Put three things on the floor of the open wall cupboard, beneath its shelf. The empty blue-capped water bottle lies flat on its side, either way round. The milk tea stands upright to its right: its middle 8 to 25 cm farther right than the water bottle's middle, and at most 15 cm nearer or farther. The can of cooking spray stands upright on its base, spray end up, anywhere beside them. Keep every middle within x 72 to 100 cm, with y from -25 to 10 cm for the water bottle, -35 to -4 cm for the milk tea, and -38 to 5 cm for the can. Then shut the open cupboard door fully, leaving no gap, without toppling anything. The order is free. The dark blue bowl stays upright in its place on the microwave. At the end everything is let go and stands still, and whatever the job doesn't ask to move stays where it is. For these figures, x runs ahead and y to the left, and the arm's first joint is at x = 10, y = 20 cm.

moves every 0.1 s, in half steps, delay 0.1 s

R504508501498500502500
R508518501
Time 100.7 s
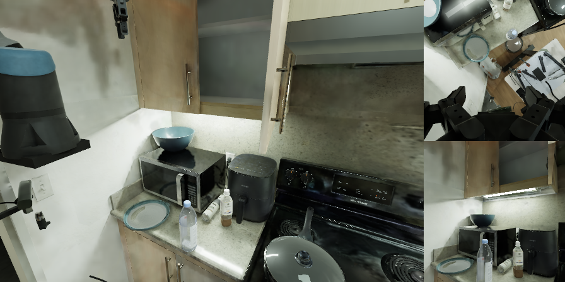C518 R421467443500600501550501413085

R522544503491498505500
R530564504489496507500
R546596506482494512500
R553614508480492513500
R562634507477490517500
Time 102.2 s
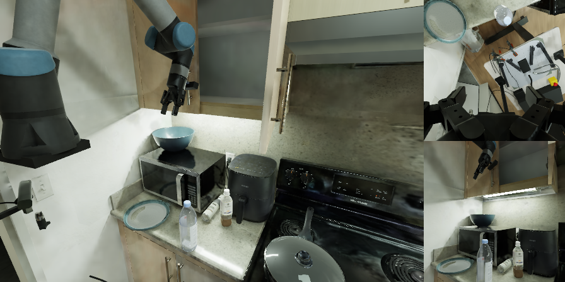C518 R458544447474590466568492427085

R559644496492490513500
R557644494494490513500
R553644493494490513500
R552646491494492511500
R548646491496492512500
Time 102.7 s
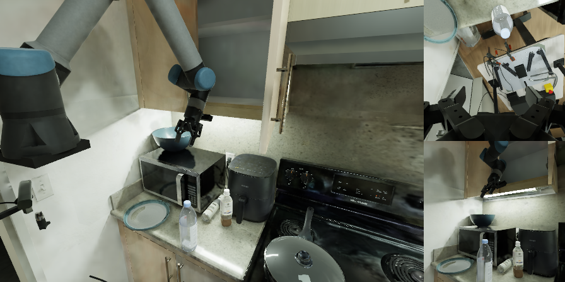C518 R471575447468586459574495433085

R544646486499492510500
R541646483499490510500
R529634480497492508500
R519620478497494506500
R502594474
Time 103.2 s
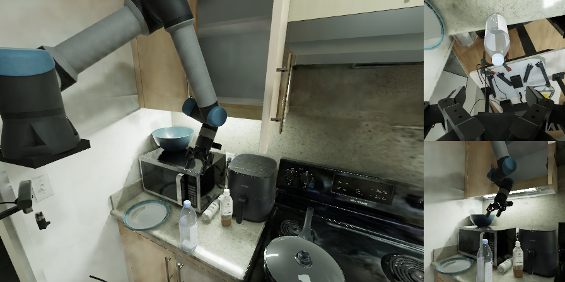C518 R480608443466583456578499438085

R492576471500498502500
R487548476
R486532482
R490516488
R491508491
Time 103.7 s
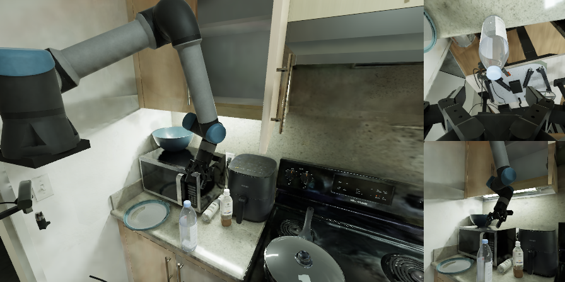C518 R479617440466583456579500438085

R495504493
R495504495
R495504495
R495502495
R497502495
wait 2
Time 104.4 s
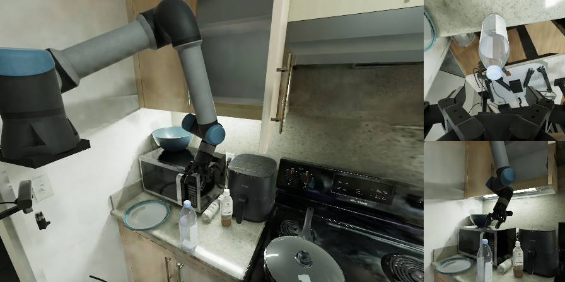C518 R478617439466583456579500438085

hold
hold
R495510495500500500479
R491520491500500500479
R481544477500500500481
R474562468
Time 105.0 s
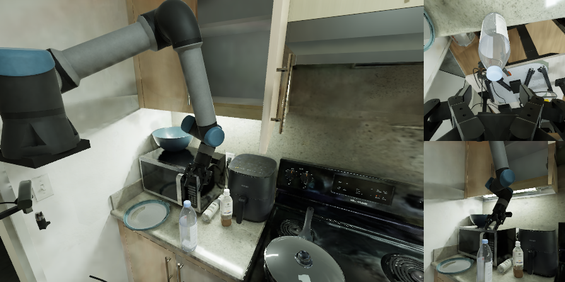C518 R477620438466583456579500438064

R471566466
R476556470
R485538480
R490528486
R495514493500500500460
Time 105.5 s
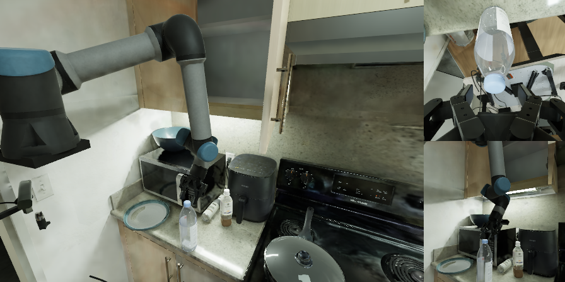C518 R472632432465583456579500438063

R497508495500500500460
R498502498500500500460
R500500500500500500460
R500500500500500500468
R500500500500500500470
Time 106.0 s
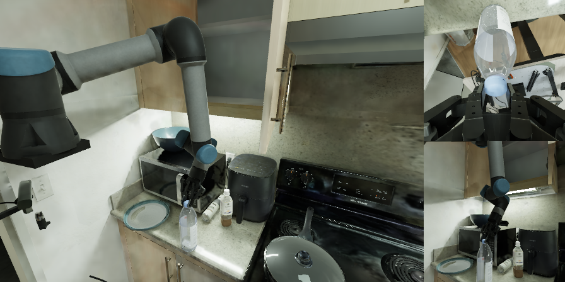C518 R471633431465583456579500438030

R500500500500500500470
R500498500500500500470
R500490500
R500482500
R502462502
R504444503
R508434503504500501490
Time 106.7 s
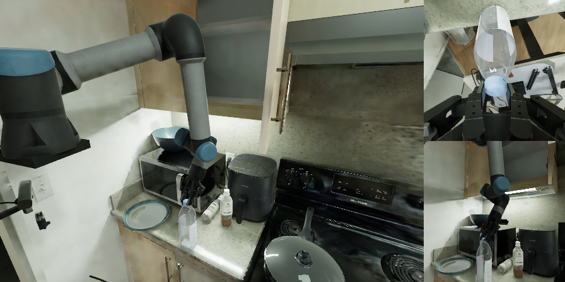C518 R471628431465582456579500438030

R508436503506500501490
R508454503506500503490
R506466503
R506484503
R505490505
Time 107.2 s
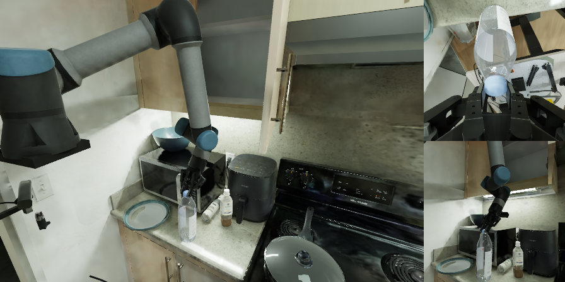C518 R471619431464583457579503438030

R505496505
R504496503
R504496503
R504496503
R504496503
R502498502
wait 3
R502488500
R504478501502500500490
R508450499508500501490
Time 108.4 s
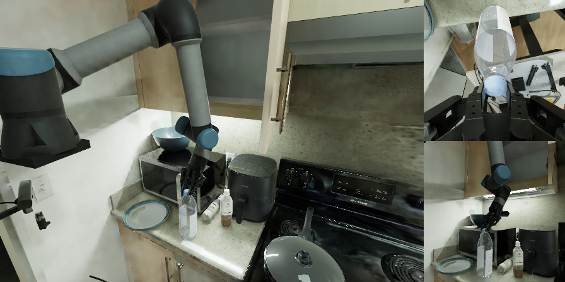C518 R472616431464583458579503438030

R512430500512500504490
R518394499523500509490
R523376497531500512490
R527358496543498512490
R527356496549496511490
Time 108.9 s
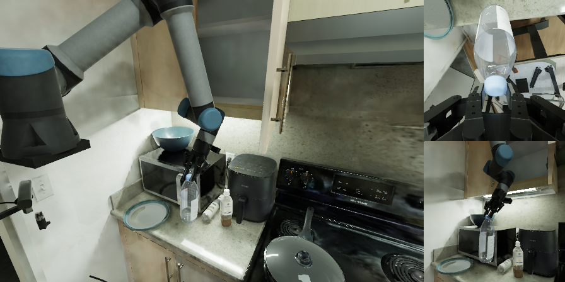C518 R476594431458587474578520441030

R529354496553494509490
R529354496555492508490
R529354496554490502490
R527356496557490498490
R527358498555488494490
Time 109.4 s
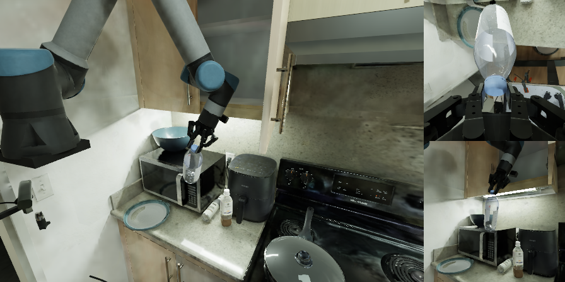C518 R484557431456589513581546463030

R529358498556488492490
R530360502555488485490
R532360504555488481490
R535364513556490476490
R538364517555492471490
